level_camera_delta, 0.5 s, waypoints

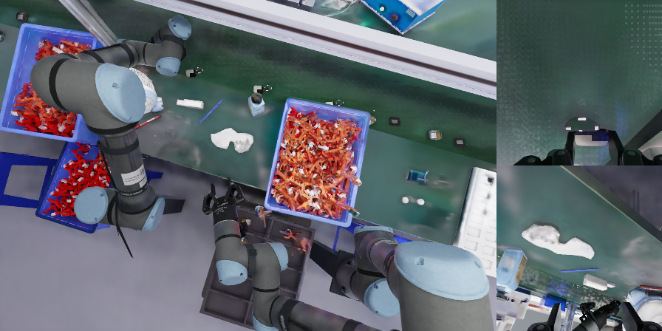R -93 838 67, -17 57 80, -92 20 -33, 60. L -442 985 644, -68 72 14, -19 1 -98, 35. Camera 1008, 0 99 15, 100 0 0

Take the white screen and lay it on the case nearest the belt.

R500500500500500500500 L529443462494510505465
